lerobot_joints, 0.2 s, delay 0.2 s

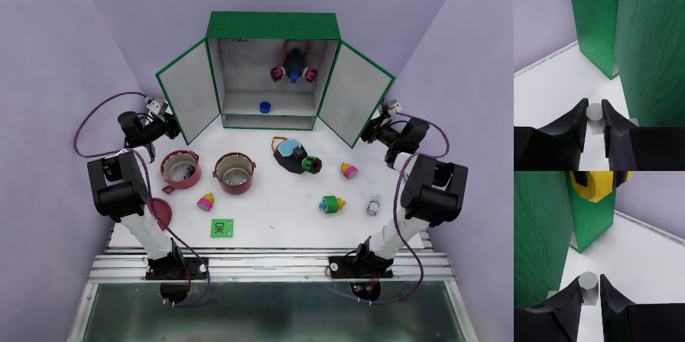R joints -22 104 56 41 -59 -7, 477 -343 162, 80 60 -9, 60 -80 0, 17. L joints 18 109 63 38 59 8, 502 315 169, 75 -66 -8, -66 -75 -1, 16. Camera -107 37 850, 49 0 -87, -1 -100 0
{"right_j1.pos": -22.4, "right_j2.pos": 104.5, "right_j3.pos": 56.4, "right_j4.pos": 40.5, "right_j5.pos": -58.6, "right_j6.pos": -7.0, "right_grip.pos": 21, "left_j1.pos": 17.7, "left_j2.pos": 108.7, "left_j3.pos": 63.1, "left_j4.pos": 38.2, "left_j5.pos": 58.7, "left_j6.pos": 7.6, "left_grip.pos": 19}

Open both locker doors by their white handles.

{"right_j1.pos": -22.4, "right_j2.pos": 104.5, "right_j3.pos": 56.4, "right_j4.pos": 40.5, "right_j5.pos": -58.6, "right_j6.pos": -7.1, "right_grip.pos": 21, "left_j1.pos": 18.1, "left_j2.pos": 108.6, "left_j3.pos": 62.8, "left_j4.pos": 38.0, "left_j5.pos": 58.7, "left_j6.pos": 7.6, "left_grip.pos": 22}
